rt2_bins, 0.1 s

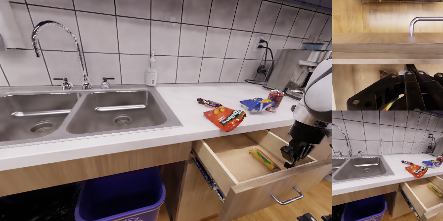R 353 -56 117, -6 -1 -100, -6 100 -1, 0. Camera 146 456 462, 86 -25 -44, -25 -97 6

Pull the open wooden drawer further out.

0 125 128 128 128 130 128 255
